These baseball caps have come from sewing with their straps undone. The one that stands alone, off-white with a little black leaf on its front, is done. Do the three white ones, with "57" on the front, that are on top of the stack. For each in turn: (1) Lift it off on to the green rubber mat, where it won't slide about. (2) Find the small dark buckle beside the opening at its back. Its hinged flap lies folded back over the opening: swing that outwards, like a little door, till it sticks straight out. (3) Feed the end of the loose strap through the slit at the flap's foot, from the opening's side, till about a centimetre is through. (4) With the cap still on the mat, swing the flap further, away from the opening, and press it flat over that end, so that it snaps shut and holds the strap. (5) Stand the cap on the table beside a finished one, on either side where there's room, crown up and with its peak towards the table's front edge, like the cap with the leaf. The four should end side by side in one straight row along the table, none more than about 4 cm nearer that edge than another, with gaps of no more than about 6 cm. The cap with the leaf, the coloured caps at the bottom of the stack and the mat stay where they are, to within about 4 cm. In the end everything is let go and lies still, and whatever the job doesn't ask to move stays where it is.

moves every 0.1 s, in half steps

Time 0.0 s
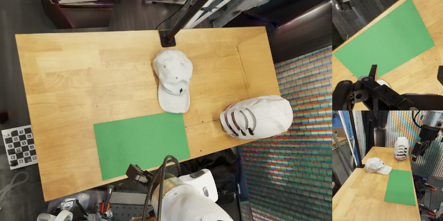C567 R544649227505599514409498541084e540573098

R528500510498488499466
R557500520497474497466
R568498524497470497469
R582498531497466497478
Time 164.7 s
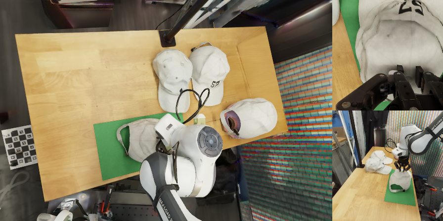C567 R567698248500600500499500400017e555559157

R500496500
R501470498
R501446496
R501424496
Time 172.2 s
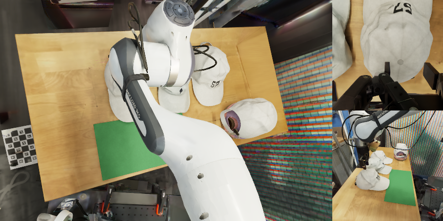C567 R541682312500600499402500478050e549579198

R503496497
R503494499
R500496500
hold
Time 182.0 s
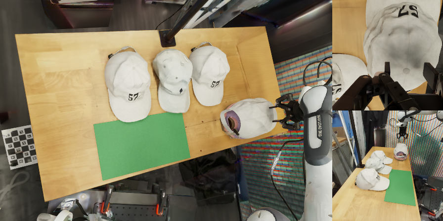C567 R683673275499600500523500403050e600592190

R494560500
R500548500
R504530501
R505516504
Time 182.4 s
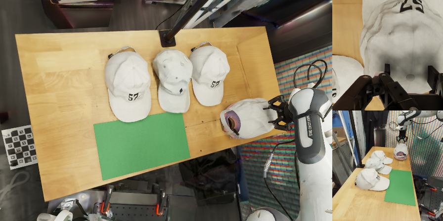C567 R681680275499600499523500403050e600592190

R507508505503500499460
R507504505503500499460
R507502505503500499460
R506504502501500498462
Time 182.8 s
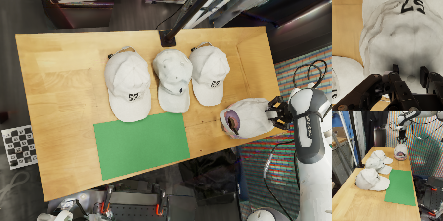C567 R682680275500600500523500403025e600592190

R504504501500500500471
R504504501500500500480
R503504503500500500483
R501504503500500500483
R501504504500500500483
R501504504
R501504503
R501504503
R501504503
R501468503
R501430503
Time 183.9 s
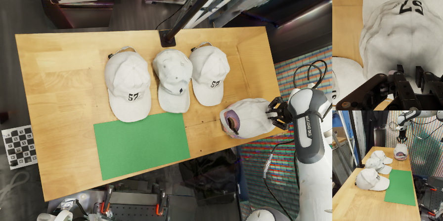C567 R682680275500600500523500403017e600592190

R501394503
R499366502
R497352497
R494348492e502490488
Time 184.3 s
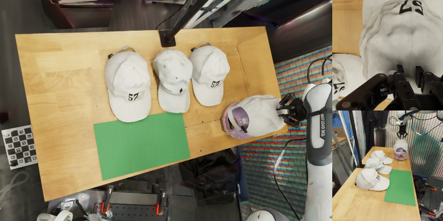C567 R683665277501600500523500403017e599591190

R493388491e504494489
R495428490
R498462487
R499478485
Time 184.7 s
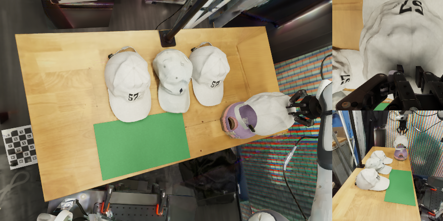C567 R682656277501600501523500403017e599591189

R499482485
R498482487
R499482491
R500484494
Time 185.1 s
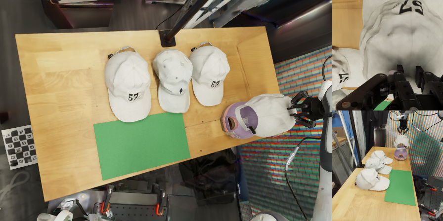C567 R682654276500600500523500403017e600591189

R501490498
hold
hold
R499504502
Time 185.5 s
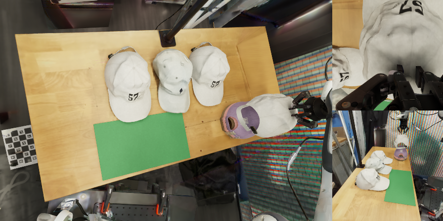C567 R682653275500600500523500403017e600591189

R499504502
hold
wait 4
R472488495
R447476488
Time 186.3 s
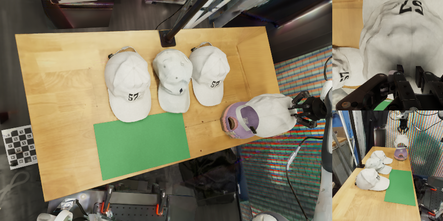C567 R682653276499600500523500403017e600590188

R434470483
R414470474
R402474466
R394484459
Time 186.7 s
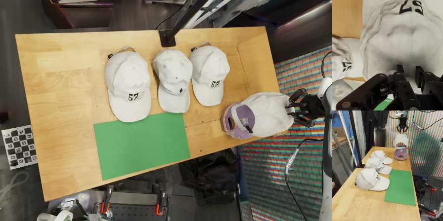C567 R674650276499600500523500403017e595584186

R387492454
R384500449
R382504449
R408506453
